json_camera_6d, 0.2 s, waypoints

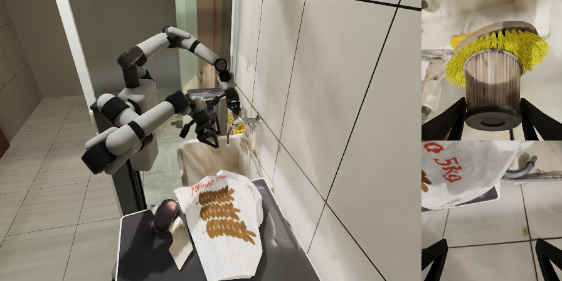R 24 -7 980, 55 72 42, 10 -56 82, 89. L 138 -162 1377, 34 78 53, 1 -57 82, 54. Camera 1107, 0 -83 -56
{"right": {"position": [0.024, -0.007, 0.980], "rotation": [-0.829, 0.410, 0.381, 0.102, -0.559, 0.823], "gripper": 0.089}, "left": {"position": [0.138, -0.162, 1.377], "rotation": [-0.940, 0.278, 0.198, 0.006, -0.567, 0.824], "gripper": 0.054}}

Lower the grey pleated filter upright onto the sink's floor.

{"right": {"position": [0.024, -0.007, 0.980], "rotation": [-0.829, 0.410, 0.381, 0.102, -0.559, 0.823], "gripper": 0.089}, "left": {"position": [0.138, -0.174, 1.369], "rotation": [-0.939, 0.287, 0.189, -0.007, -0.566, 0.824], "gripper": 0.048}}
